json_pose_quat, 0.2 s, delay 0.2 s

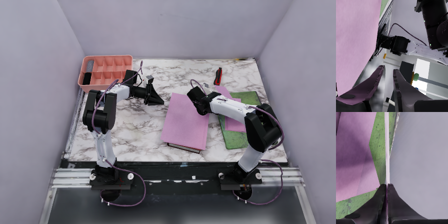R 326 -259 142, 57 -68 -47, 23 -41 88, 3. L 348 70 140, -1 -96 -27, 13 -27 95, 8. Camera -175 52 946, 49 -2 -87, -1 -100 1
{"right": {"position": [0.326, -0.259, 0.142], "rotation": [0.477, 0.816, 0.258, 0.199], "gripper": 0.003}, "left": {"position": [0.348, 0.070, 0.140], "rotation": [0.601, 0.797, 0.047, -0.044], "gripper": 0.008}}

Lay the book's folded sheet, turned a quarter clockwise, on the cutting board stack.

{"right": {"position": [0.305, -0.294, 0.143], "rotation": [0.528, 0.820, 0.186, 0.121], "gripper": 0.000}, "left": {"position": [0.354, 0.092, 0.115], "rotation": [0.557, 0.828, 0.054, 0.002], "gripper": 0.000}}
